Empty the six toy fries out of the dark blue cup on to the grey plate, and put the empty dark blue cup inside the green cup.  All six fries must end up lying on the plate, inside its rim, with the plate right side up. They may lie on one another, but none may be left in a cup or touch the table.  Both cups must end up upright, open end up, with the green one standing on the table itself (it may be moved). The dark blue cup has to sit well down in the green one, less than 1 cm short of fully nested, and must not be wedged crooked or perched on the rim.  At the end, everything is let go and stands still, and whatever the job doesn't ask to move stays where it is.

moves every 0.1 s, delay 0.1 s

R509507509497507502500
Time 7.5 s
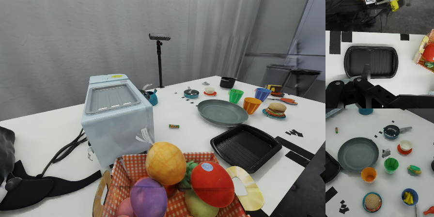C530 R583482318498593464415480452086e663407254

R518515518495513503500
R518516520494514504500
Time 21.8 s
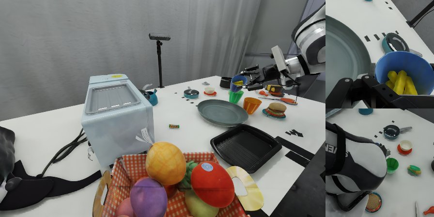C530 R597550401423543548518443580072e645427302

R474514481509498492490
R474519482510498492490
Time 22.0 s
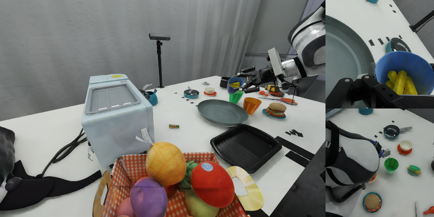C530 R591552399423543548515439578072e643427301

R472522482511498491490
R477520484508499492490
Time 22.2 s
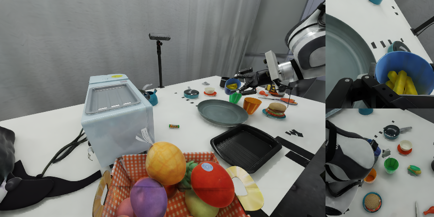C530 R587554397424542549512435575072e641428302

R480519486507499493490
R483515489506499493490
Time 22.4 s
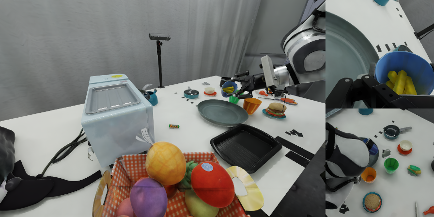C530 R582557394424543549508432573072e639429302

R486513492506500494490
R487511494506500494490
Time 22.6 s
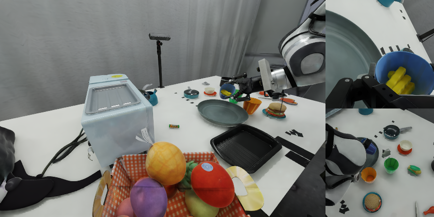C530 R579559392424543549506430571072e637430302

R489510496505500495490
R491509497504501495490
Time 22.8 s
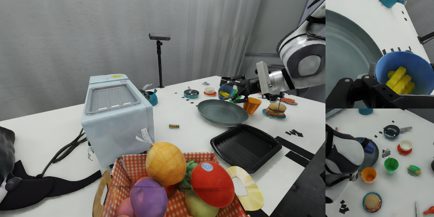C530 R578560391424543549505428569072e636431302

R493507497503501495490
R494507497503501496490
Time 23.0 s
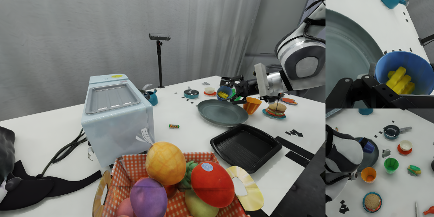C530 R575562390424542549503426568072e635432303

R494506497503501496490
R494507497503501496490
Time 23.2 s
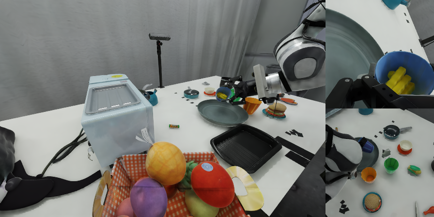C530 R574562390424542550502426567072e634432303

R495506498503501496490
R497504498502502496490
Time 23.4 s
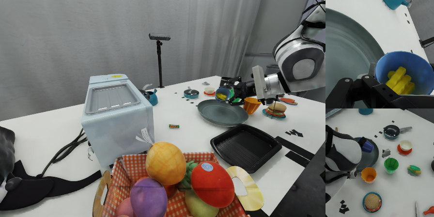C530 R573563390424542550501425566072e633433303

R499502499501502497490
R501501500501502497490
